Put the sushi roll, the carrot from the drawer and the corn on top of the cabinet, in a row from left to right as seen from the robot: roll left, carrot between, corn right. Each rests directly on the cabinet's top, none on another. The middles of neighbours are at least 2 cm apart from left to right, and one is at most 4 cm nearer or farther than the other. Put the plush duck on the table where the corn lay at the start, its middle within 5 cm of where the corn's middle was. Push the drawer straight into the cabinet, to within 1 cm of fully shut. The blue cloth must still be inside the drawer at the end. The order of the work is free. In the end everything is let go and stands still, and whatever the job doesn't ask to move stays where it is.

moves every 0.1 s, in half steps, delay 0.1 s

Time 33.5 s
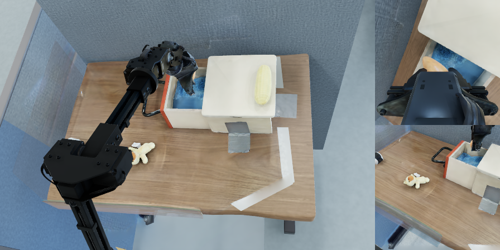C561 R471665366508592538466466588032

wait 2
R524488488493498495490
R550474480486494492490
R593474463470492488490
R629482450458492482490
R624500452465496485490
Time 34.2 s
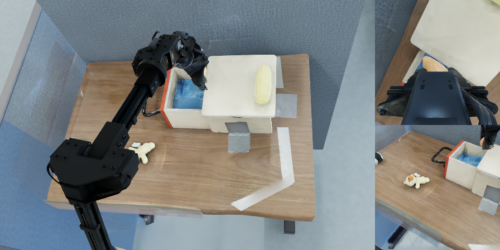C561 R481658361511596526458481589032

R609518457476500490490
R562540470484502496490
R530550484494504500490
R509546493
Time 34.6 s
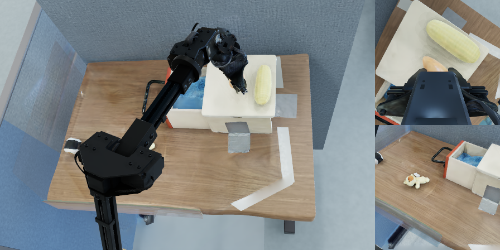C561 R499660355518598513456496590032

R502536496
R499524497498498499514
R499516497498500499514
R499516497497500501511
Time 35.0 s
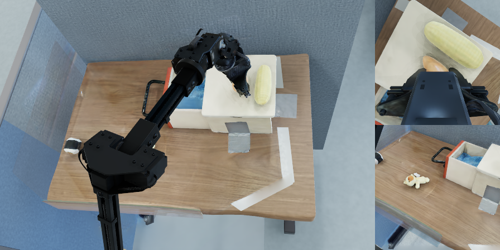C561 R499663355518598513456496590039

R500512500
R500512500
R500510500
R500508500
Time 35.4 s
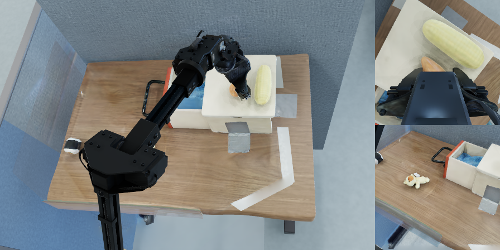C561 R499664355517598513456496590045

R500506500
hold
hold
hold
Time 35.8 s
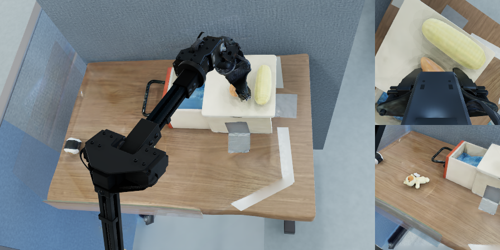C561 R499665355517598512456497590045

hold
R498464504503500499500
R497432507504500500500
R477438503
R458462498501498503500
R415482491500488506500
R381496489500476506500
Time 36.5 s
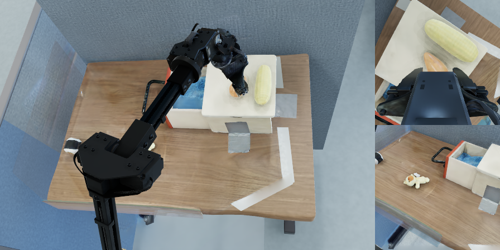C561 R496659354517598511455497589045

R353504489500462506500
R342506490502456510500
R337510486499452513505
R337514486499446513505
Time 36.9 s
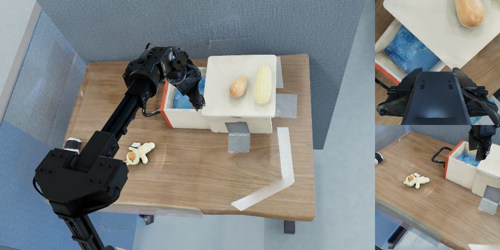C561 R467663350507599511435497576046

R335518485499446513505
R336520484497446512500
R335530479495444513500
R336540477492444514500
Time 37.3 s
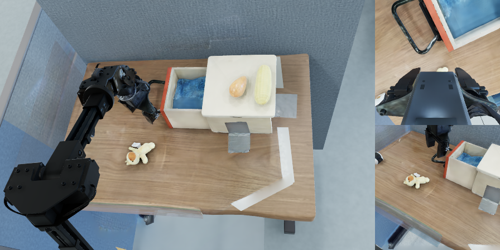C561 R440668349497600509416492553051

R336538477495448513500
R336530482497450512500
R344534480498456510505
R351540477497462507505
